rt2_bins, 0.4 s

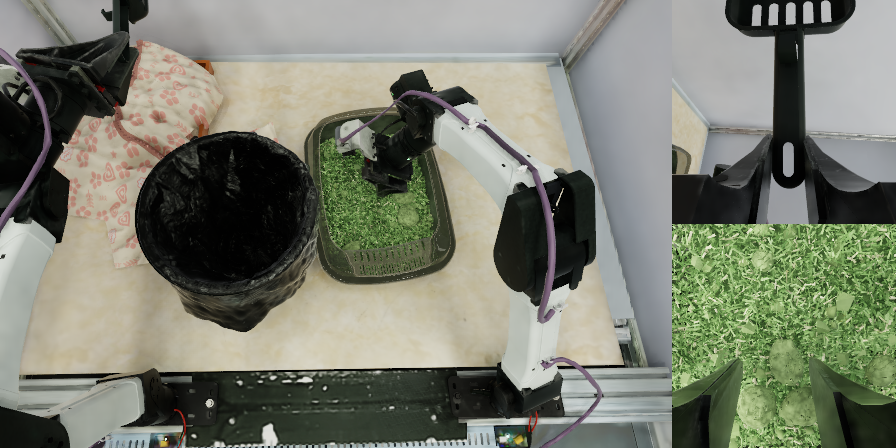R 408 -99 48, -4 53 -85, 100 0 -5, 49. L 447 271 370, 97 -26 -2, 3 4 100, 21. Camera 39 3 789, 35 -2 -94, -2 -100 1

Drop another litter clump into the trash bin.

0 127 124 120 128 128 127 112 128 128 128 128 128 128 255
